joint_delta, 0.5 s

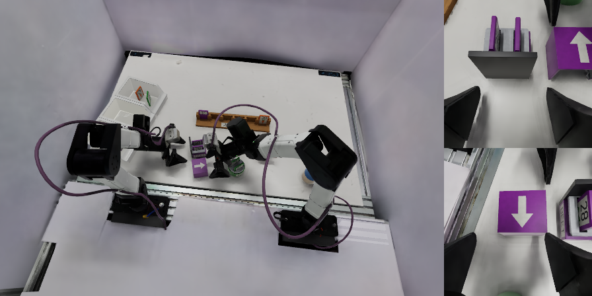R joints 51 103 50 8 -49 -32, 162 73 58, -29 83 -48, 95 29 -8, 83. L joints 6 85 23 -7 66 67, 227 186 32, 23 -89 -39, -96 -26 2, 82. Camera -198 5 891, 47 3 -88, 11 -99 2

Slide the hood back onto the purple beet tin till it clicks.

R500497488539516488501 L501496504504505499501
